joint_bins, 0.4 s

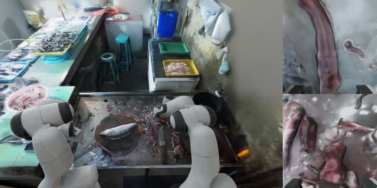R joints 14 43 -4 -109 8 151 52, 610 -215 72, 0 2 -100, -5 -100 -2, 67. L joints 19 27 15 -143 10 154 75, 319 568 71, -31 3 -95, -11 -99 0, 62. Camera -86 -12 1129, 68 2 -73, 4 -100 1

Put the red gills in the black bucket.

130 128 126 128 129 128 128 230 128 128 128 128 128 128 128 203
